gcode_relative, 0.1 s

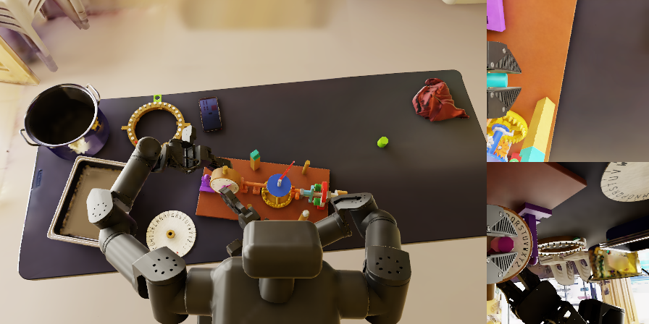R 361 148 97, 75 62 -22, 25 4 97, 20. L 463 139 72, 1 -62 -78, 7 -78 62, 18. Camera -47 52 1351, 39 2 -92, 1 -100 -2

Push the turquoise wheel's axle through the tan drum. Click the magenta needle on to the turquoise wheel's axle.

T1 G91 G1 X1.4 Y-0.6 Z-0.2 A-0.1 B-0.1 C0.1 S0.0
T2 G91 G1 X0.0 Y0.0 Z0.0 A0.0 B0.0 C0.0 S0.0
